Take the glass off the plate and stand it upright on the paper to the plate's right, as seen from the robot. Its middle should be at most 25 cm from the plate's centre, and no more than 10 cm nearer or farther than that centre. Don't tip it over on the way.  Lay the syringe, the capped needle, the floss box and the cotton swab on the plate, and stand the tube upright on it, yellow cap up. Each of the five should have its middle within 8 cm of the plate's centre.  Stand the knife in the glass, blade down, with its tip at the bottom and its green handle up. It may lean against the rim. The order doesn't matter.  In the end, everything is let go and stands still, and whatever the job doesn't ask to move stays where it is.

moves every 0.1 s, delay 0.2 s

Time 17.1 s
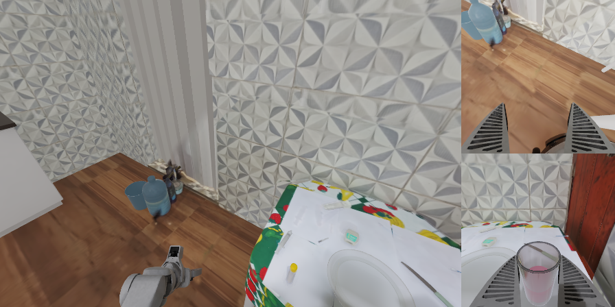C533 R649651285551536578583500445077e580561165 L459716350502586551600498500119e447612231 E500533

R499499501
R499498502
R499498502
R499498501
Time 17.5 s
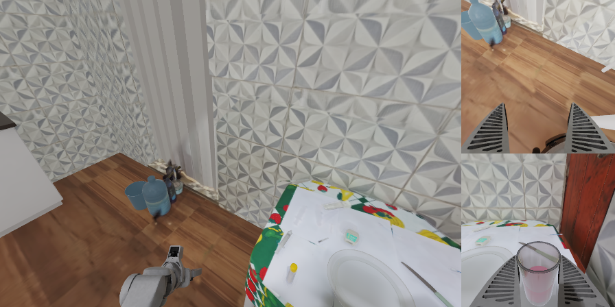C533 R649651285552536578583500444077e581560165 L459716350502586551600498500119e447612231 E500533

hold
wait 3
R499505501
R499510501
R499511503
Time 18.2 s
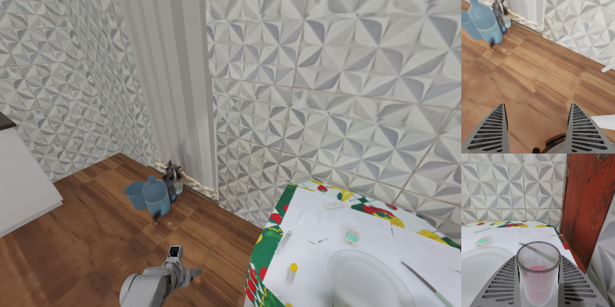C533 R649652285552536578583500444077e581560165 L459716350502586551600498500119e447612231 E500533

R499510504
R499510504
R499510503
R500508502
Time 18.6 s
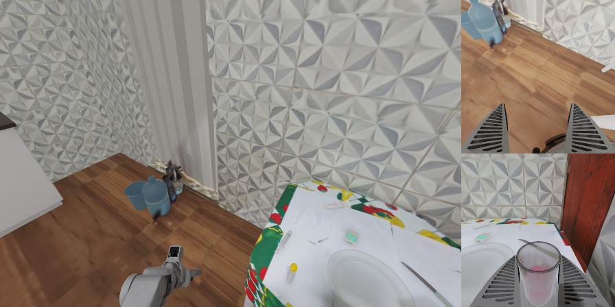C533 R648657285552536578583500445077e580564167 L459716350502586551600498500119e447612231 E500533

R500505502
R500503502
R499502502
R499500502501500500533
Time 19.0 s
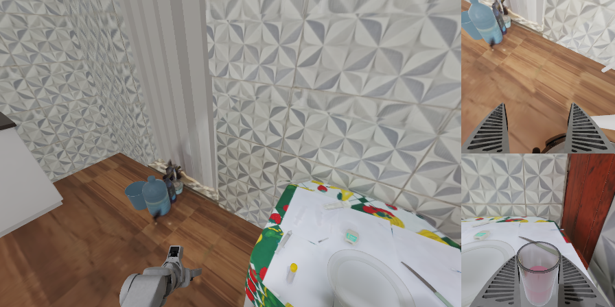C533 R648659285552536578583500445077e580566167 L459716350502586551600498500119e447612231 E500533

R500499501501500500533
R500500501500500500523
R500501500500500500505
hold
